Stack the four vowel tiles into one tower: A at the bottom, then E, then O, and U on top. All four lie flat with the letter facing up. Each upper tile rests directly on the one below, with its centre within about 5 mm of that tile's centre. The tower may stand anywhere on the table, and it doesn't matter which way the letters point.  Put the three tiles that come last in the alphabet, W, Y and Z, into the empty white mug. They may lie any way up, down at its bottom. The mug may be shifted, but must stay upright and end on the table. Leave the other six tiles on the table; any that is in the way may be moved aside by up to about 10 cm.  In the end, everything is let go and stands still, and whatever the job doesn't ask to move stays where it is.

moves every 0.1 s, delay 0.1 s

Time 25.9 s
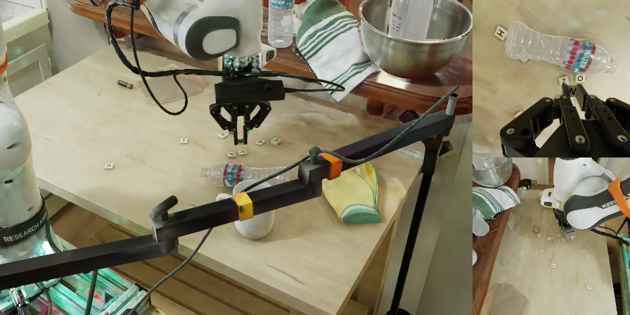C537 R500681506501600499400501492017e415548459

R504481456501519501490
R504482458501518501490
R505483457501518501490
R506484456501519500490
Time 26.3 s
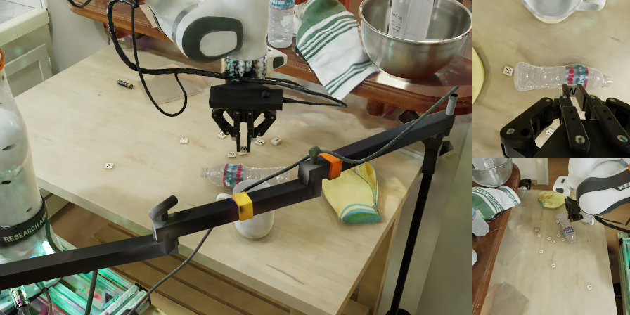C537 R502676492500600499401500511017e410546454

R506485456501518500490
R507486455501518500490
R507487455501518500490
R507489458500517500490
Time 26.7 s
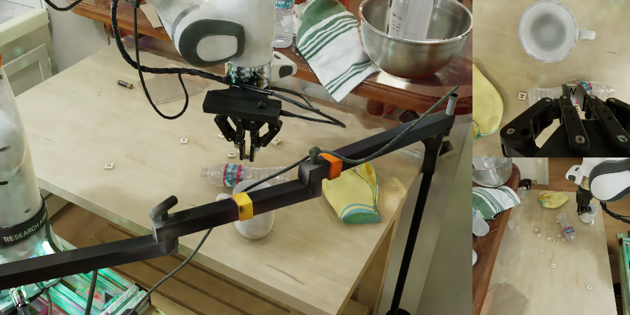C537 R503673479500600500404500529017e406545449

R506491467500513500490
R505496473500510500490
R505500477499509500490
R504503479499508500490
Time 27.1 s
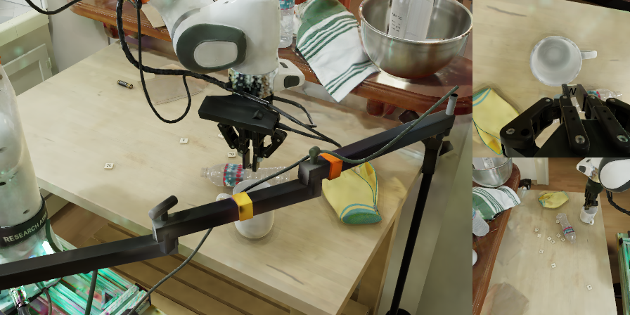C537 R505670469500600501409500543017e404544447

R505503481499507500490
R506503484499506500490
R507502486499505500490
R507503487499505500490
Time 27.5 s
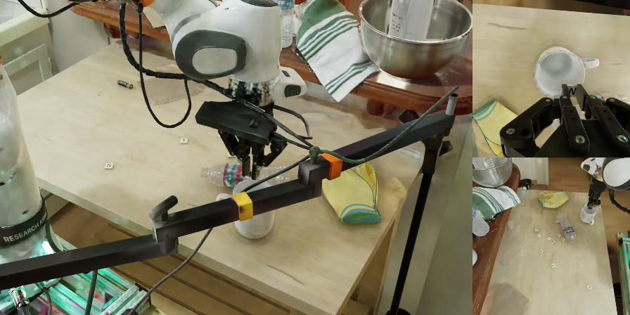C537 R504671464500600501413499548017e404544446

R507503487499504499490
R507504487499504499490
R508504488499503499490
R508503491
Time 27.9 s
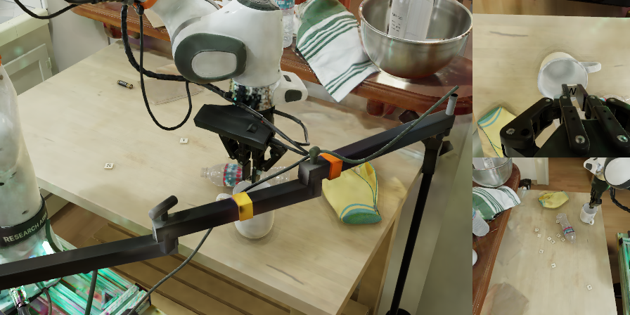C537 R504672462499600501415499552017e404544446

R509502494
R508502496
R508502497
R508502497
R508502497
R508502497
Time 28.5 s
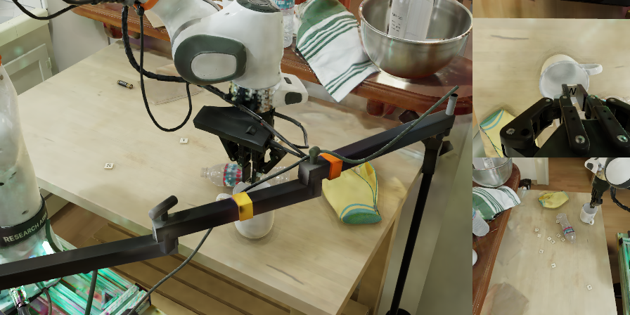C537 R504672460499600501416499554017e404544446

R508502497
R506502498
R505502500
R504501500
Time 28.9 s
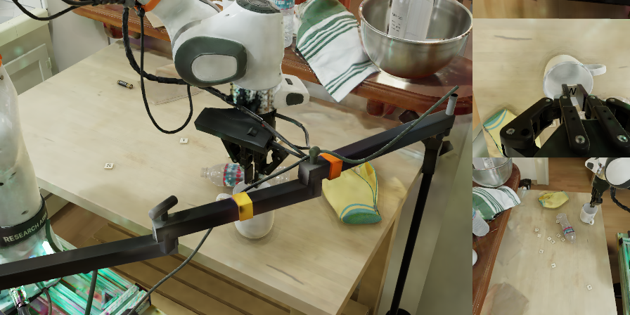C537 R505672459501600500416500554017e404544446

R503500501
R503499501
hold
hold
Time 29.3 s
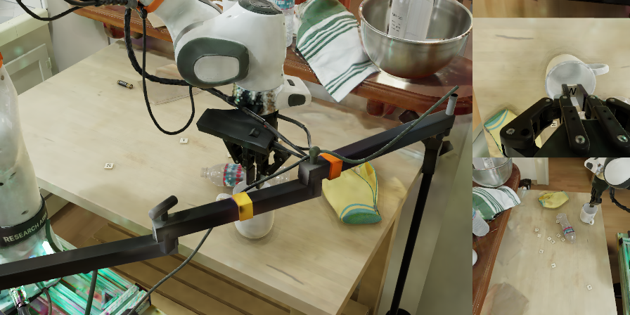C537 R506672459501600500416501554017e405545446

hold
R498500501
R498500501
R498500501
R498500501
R498500501
R498500501
R498500500
R498500500
hold
R497509500
R495519500
R496528500
R498535501
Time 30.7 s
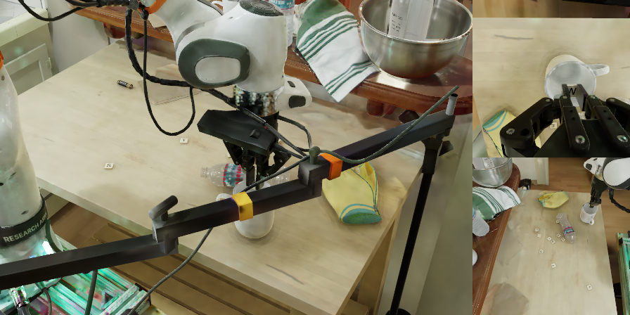C537 R506673459500600500416500554017e406545447

R500533501
R501529502
R502521503502500499514
R502514504503500498510
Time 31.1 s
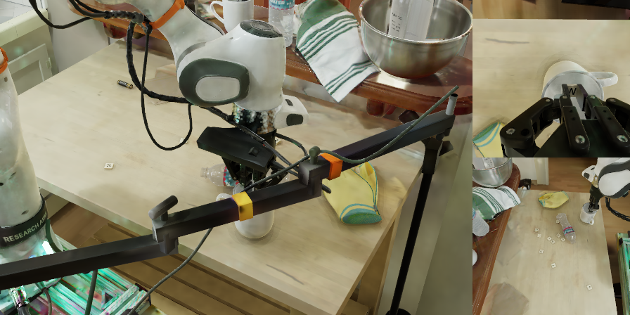C537 R505683459498600498416500554017e412546449

R503508504503500498510
R503504504502500498500
R503501503502500498500
R503500503502500498500
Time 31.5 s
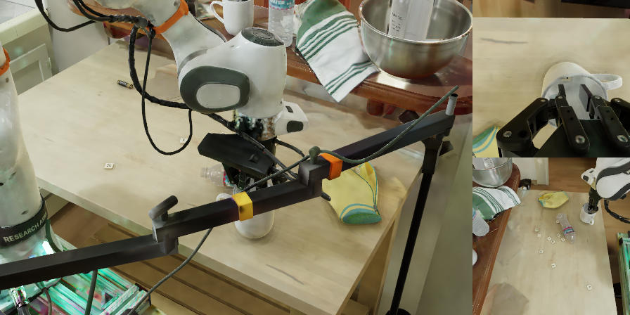C537 R505686459498600499416499554027e414546449

R503493503502500497500
R503486503502500497500
R502470505502506498500
R501454507502511498500
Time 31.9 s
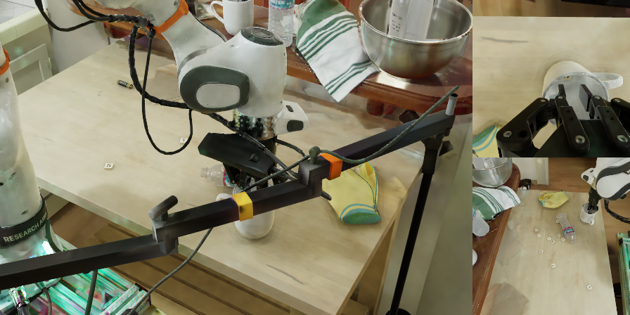C537 R506685459499600499416499554027e413546449

R498454520501514499517
R494459533501515499517
R492468544500514500514
R490481549499514501505
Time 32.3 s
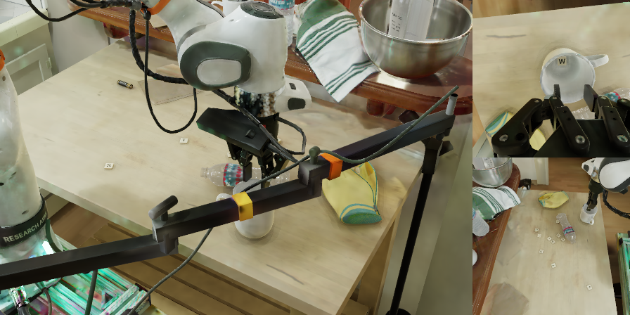C537 R507674465501600501423500563042e408545448

R491489549499514501500
R493494548499514501500
R495496532499510501500
R497499533500511501500
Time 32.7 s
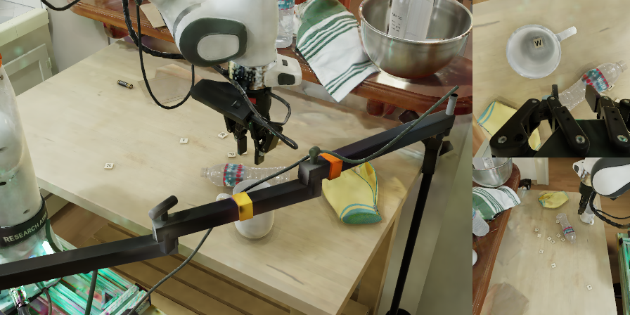C537 R504671480501600501430500572044e406545449

R498502535500512501500
R498505543500513502500
R499504535500510502500
R500508538500511502500
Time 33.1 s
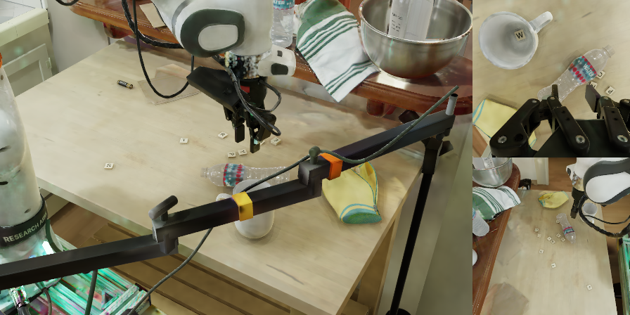C537 R503671490501600501437500578044e407545452

R500510539500512501500
R500512545500513501500
R501510536500510501500
R502513537500511500500
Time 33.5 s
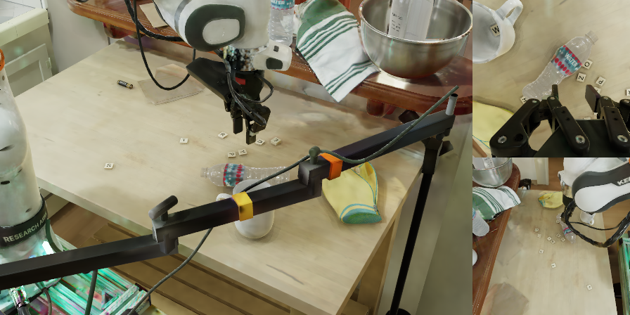C537 R502674500500600500444500583044e410546455

R503517538501512500500
R503521543501514500500
R503517535501511500500
R504523534501511500500
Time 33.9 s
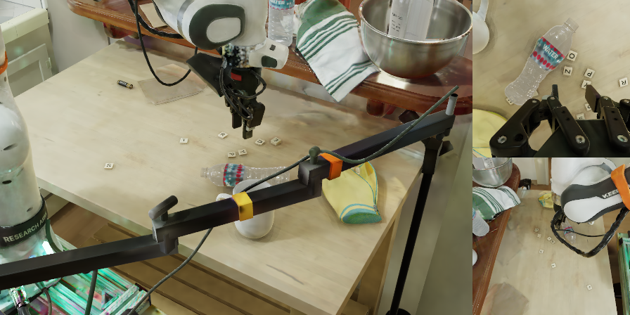C537 R501678510500600500453500588044e415548460

R504527533501512500500
R504532535501513499500
R504526528500510500500
R504529521500510500500
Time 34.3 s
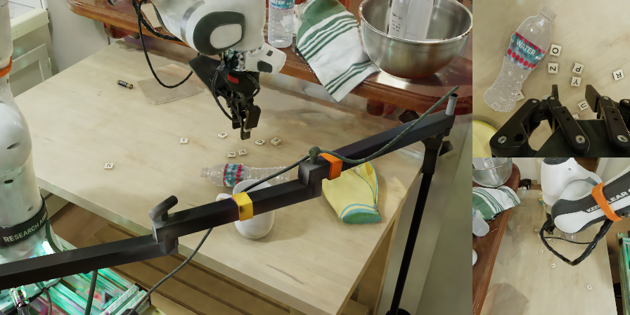C537 R500685519500600500461500592044e421551465

R506528514500509499500
R506528510500509499500
R505526508500508499500
R505522507500507499500
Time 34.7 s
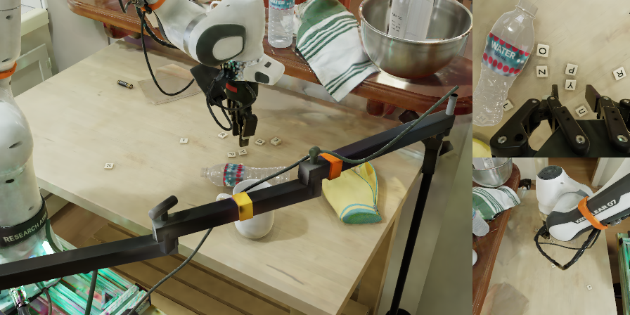C537 R500693523499600500468500595044e426554469

R505518507500507499500
R505514506500506498500
R505512505500504498500
R505511504500503498500
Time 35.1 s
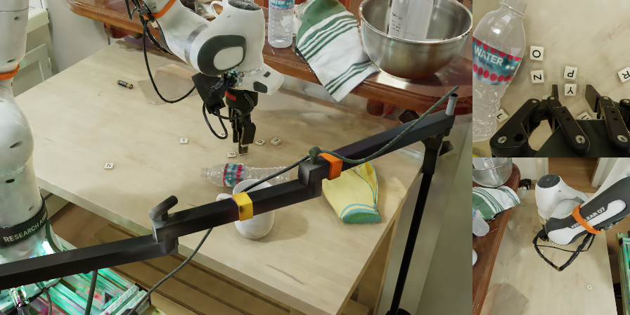C537 R500698524499600500472500596044e429556471

R506511502
R506511502
R506508501
R506505501
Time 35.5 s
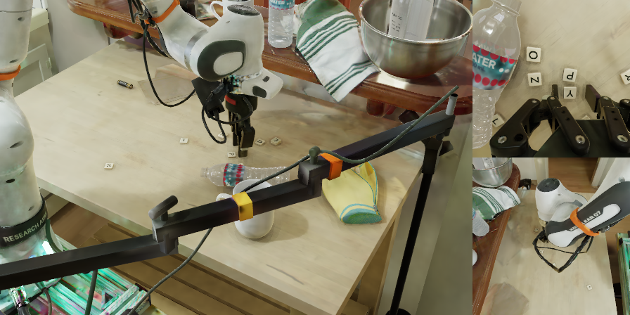C537 R500701524499600500473499596044e430557472

R506502501
R506501501
R505500501
R504501500
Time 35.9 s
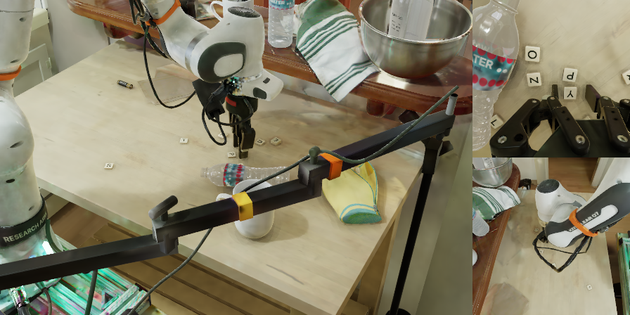C537 R500702525500600501474499596044e431558473

R503501500
R502501500
hold
hold
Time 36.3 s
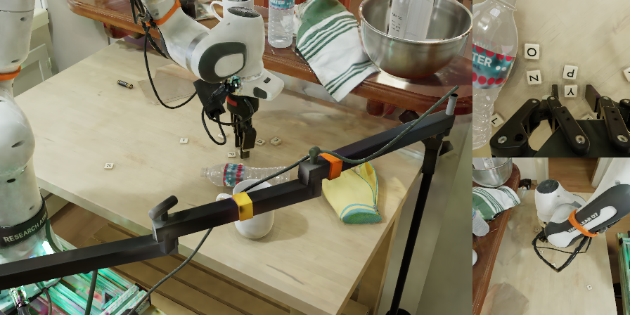C537 R501702525501600500475500597044e431558473

hold
hold
R500500499500500500460
R500500499500500501460
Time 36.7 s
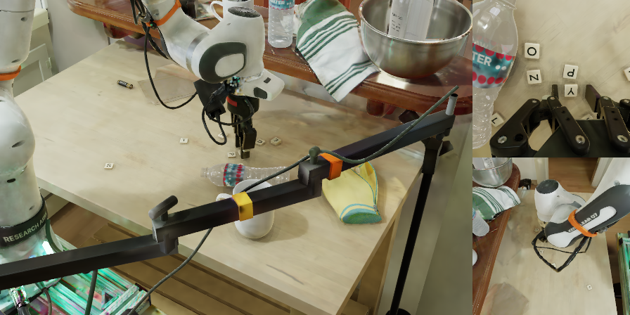C537 R501702525501600500475500597042e431558474

R499500499500500501460
R499500500500500501469
R499500500500500501479
R499500500500500501483
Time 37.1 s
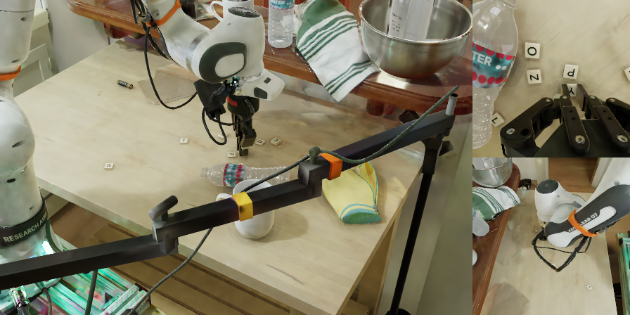C537 R501702525501600500475500597017e431558474

R499500500500500501483
R499500500500500501483
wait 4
R499493499
R499486499
R500471492
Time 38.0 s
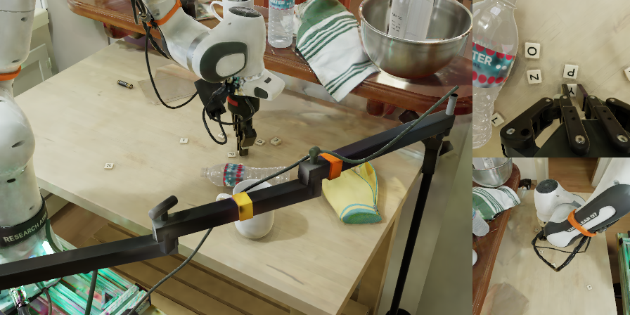C537 R502702525500600500475500597017e431558473

R500457484
R500446466
R499440451
R497447444
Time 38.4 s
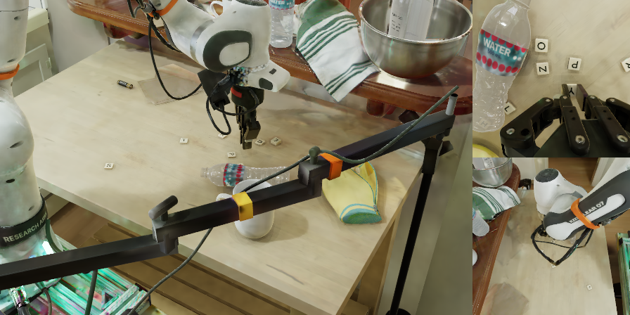C537 R504694521499600499475501597017e428555470

R493456442
R489465446
R487477462
R487481464
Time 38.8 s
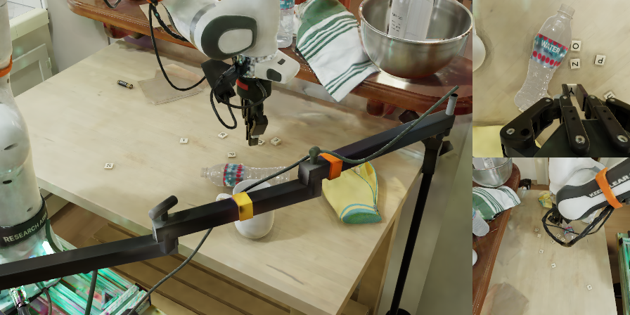C537 R506681506499600499476501597017e420549461

R489481462
R491480456
R492482463
R492482461
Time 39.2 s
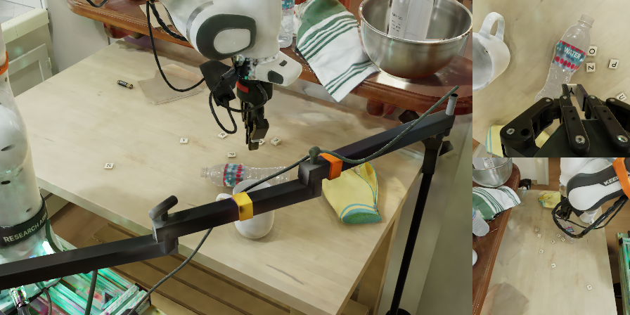C537 R506677496499600499476501597017e415547457

R491483459
R491482454
R491486464
R492486461
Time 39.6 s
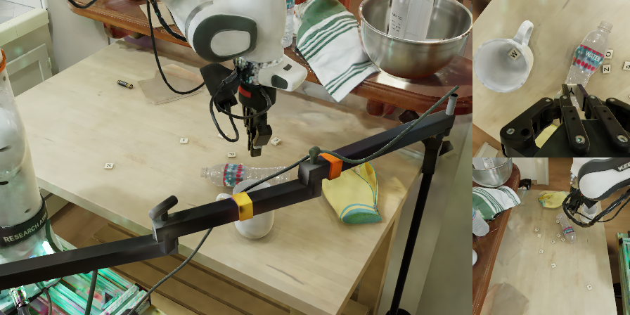C537 R507673485499600500476500597017e411546453

R492488460
R492489457
R492490462
R492495466
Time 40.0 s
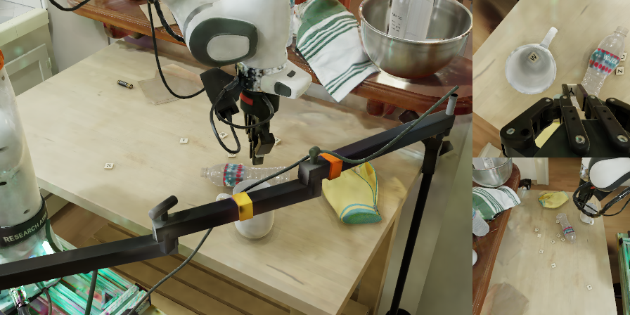C537 R507671474499600500476499597017e408545450

R492499472
R491502476500498498490
R492503478500498498490
R493502481500498497490
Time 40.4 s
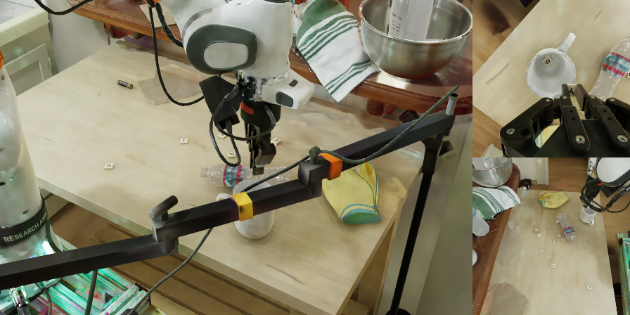C537 R507671466498600501477499597017e407545448

R495501484500498497490
R496501486500498497490
R497501487500498496490
R497502487499498496490
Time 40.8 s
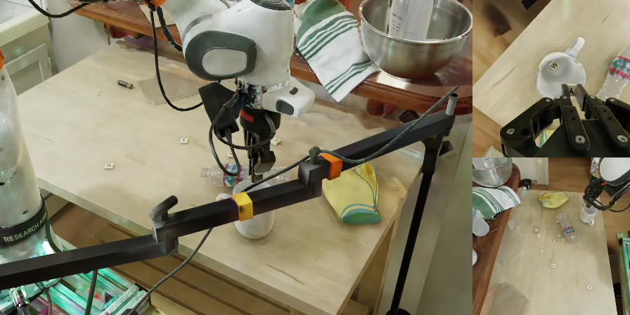C537 R506672463497600501476499597017e407545447

R497502488499498496490
R497501491500498496490
R497500493500498496490
R498500495500498496490
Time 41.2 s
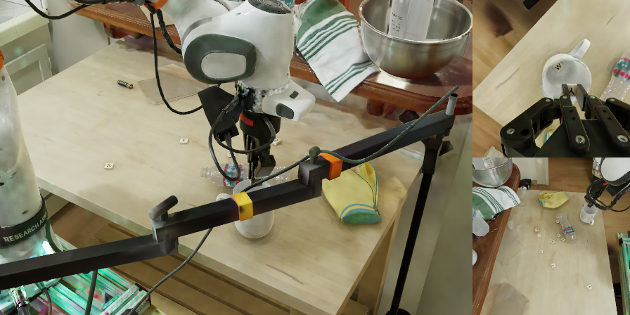C537 R506672460497600500476499597017e407545447

R498499496500498496490
R498499496500498496490
R497499496500498496490
R496499496500499497490
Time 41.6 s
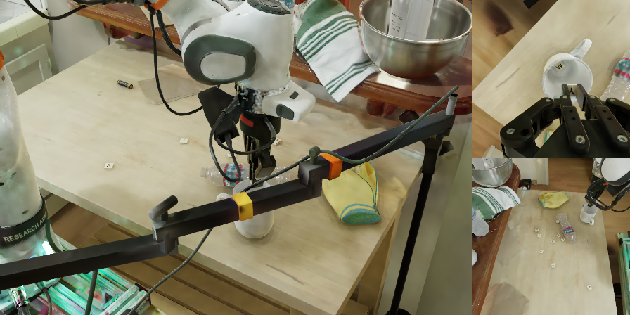C537 R506672460498600500476499597017e407545447

R496498497
R497498499
hold
hold
